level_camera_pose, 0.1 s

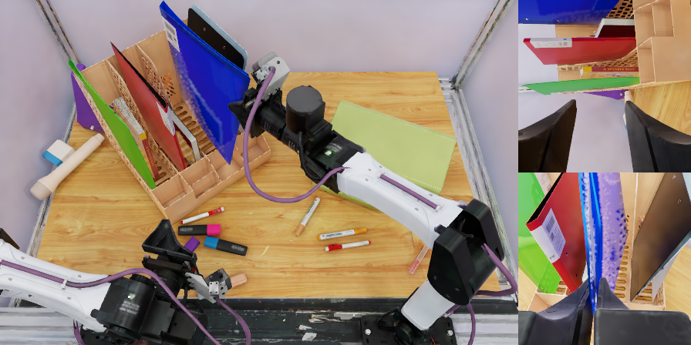R -54 644 541, -73 6 69, 69 10 72, 6. L -177 759 314, 28 19 94, 7 97 -22, 46. Camera 972, -1 86 51, 100 1 0
R487661385427506569569510572006 L456690329528519594507597478046

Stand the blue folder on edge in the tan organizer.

R480660391428501570570509571000
